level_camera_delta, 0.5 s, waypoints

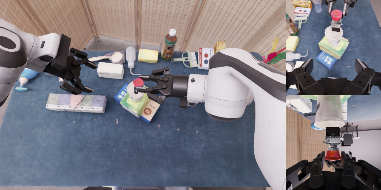R 10 534 251, -94 26 20, -22 -3 -98, 34. L -165 523 265, 65 76 -1, -1 0 -100, 85. Camera 819, 2 93 36, 100 -2 0

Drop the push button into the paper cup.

R491480505506498508490 L500500500500500500499
